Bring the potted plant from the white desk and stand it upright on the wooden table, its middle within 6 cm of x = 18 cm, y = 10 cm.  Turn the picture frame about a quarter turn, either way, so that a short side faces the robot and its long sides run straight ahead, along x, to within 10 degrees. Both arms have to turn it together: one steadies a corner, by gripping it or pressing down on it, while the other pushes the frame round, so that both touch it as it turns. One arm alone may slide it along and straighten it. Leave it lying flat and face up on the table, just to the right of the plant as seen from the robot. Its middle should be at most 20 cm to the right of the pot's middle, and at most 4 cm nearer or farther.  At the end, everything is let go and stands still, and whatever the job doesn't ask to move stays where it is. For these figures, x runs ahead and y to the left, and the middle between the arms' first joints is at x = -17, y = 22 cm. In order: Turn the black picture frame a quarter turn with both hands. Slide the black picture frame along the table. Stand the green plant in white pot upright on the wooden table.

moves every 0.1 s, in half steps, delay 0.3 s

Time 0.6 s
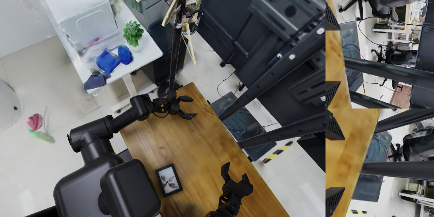C571 R593731246543563565584500445084e510713153 L548729329594534504511482402090e412719290

R369530452492454501480 L425522394473540510486
R370530450492454501472 L423522393472536511480
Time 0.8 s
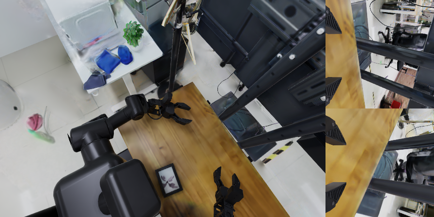C571 R580733242532563571592499460068e506708139 L540731318593535486496471404079e405717291

R370530450493454502480 L425522394473530512486
R369530452493454502471 L426522392475510526481
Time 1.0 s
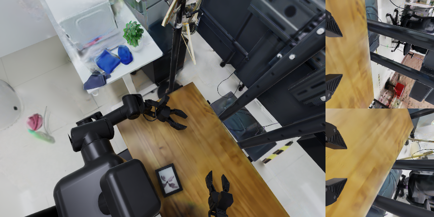C571 R570735239523564573596499471057e502703130 L534732309590535474487464408072e400714293

R369530452490454503480 L427522393477492540486
R384526458493460502480 L427512390479488542481
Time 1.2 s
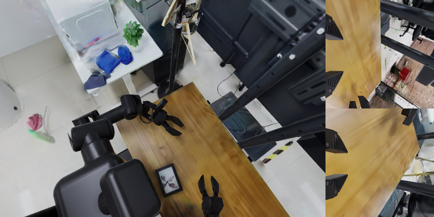C571 R554737234507566575600498492038e497693118 L525735295582535455474452416058e394711293

R404520465496466502489 L429512394479488542486
R436514475496478502488 L431512396479486542481
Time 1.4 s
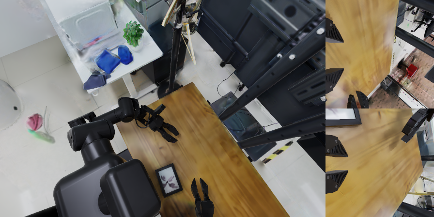C571 R541740229494567574600498509022e494685112 L517738284577540451480442421048e391710289

R465510484496488502494 L431512398479484542486e509490374
R485504494 L429512397479484542481e488472406
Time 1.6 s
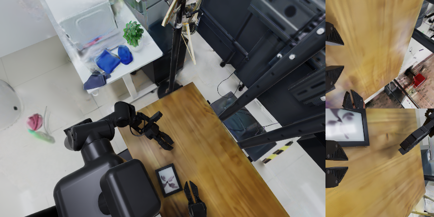C571 R530741226484568571597498523009e493680108 L510740273572548450494433426038e389710278

R494500498 L425522399479486544486
L427522400478486543487
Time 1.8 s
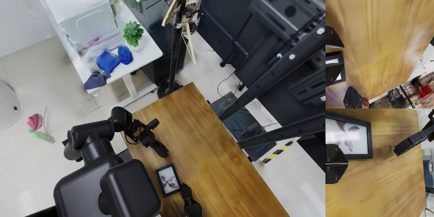C571 R525743224479569569596500530001e492677107 L503741262567555450508428431027e390710266

L430520400477488540492e437432468
L449512424484494528490e448448489
